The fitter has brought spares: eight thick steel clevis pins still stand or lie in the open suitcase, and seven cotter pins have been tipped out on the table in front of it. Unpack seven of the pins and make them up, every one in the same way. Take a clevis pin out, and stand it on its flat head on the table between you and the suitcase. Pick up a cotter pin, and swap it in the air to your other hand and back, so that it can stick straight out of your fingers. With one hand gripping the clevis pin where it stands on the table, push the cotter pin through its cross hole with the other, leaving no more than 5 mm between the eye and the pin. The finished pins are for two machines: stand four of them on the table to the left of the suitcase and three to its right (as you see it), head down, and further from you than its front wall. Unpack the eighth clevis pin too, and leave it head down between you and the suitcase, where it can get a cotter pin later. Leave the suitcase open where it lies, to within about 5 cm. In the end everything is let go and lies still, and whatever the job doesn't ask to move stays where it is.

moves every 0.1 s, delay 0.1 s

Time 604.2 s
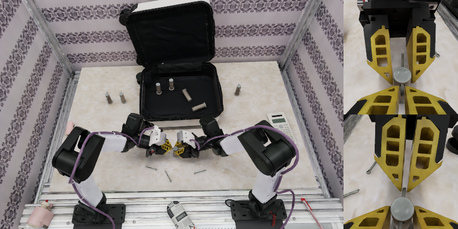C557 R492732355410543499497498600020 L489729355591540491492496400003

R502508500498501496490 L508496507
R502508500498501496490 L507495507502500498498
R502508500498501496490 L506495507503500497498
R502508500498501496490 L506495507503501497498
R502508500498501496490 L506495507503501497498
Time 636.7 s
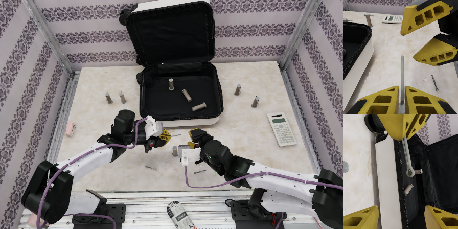C557 R507703357444537574508413549044 L489703355593534514516498401003

R490495488474481511500
R489493488474480512500
R487493488474480512500
R488495488474480512500
R488494487474480512500
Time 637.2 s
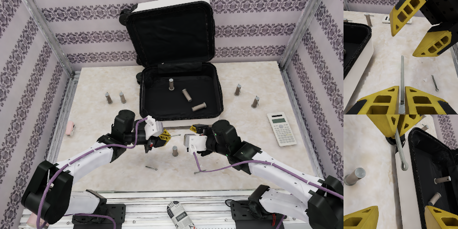C557 R508704359431551552508435575044 L489703355593534514516498401003

R488492487475480513500
R489490488475480513500
R490489487475480513500
R491489487475481513500
R492488486475480513500
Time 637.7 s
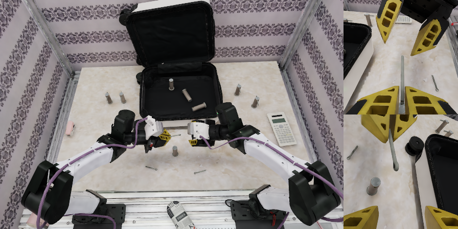C557 R507705361419554524503464593044 L489703355593534514516498401003

R493489485476481513500
R494488485476481513500
R493488484479483513500
R492488484482485512500
R489488482488488510500
